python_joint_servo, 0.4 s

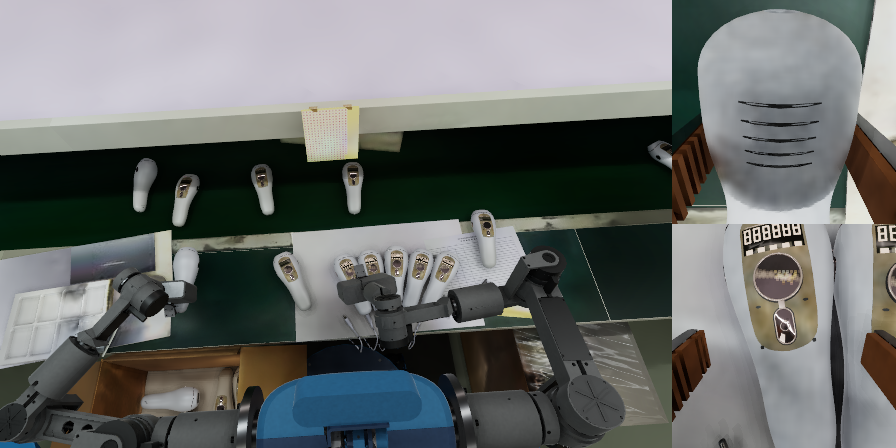R joints -14 88 -99 -132 -86 -92, 362 -43 90, 45 16 -88, 19 -98 -9, 63. L joints -2 12 -117 -86 85 140, 350 461 77, 14 1 -99, -1 100 0, 47. Camera 22 14 1124, 46 -1 -89, -6 -100 -2
right.servo_j([-0.237, 1.541, -1.733, -2.298, -1.494, -1.597])
right.gripper.move(0.063)
left.servo_j([-0.029, 0.206, -2.049, -1.496, 1.485, 2.444])
left.gripper.move(0.047)

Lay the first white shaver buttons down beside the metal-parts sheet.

right.servo_j([-0.347, 1.621, -1.713, -2.467, -1.595, -1.648])
right.gripper.move(0.062)
left.gripper.move(0.001)
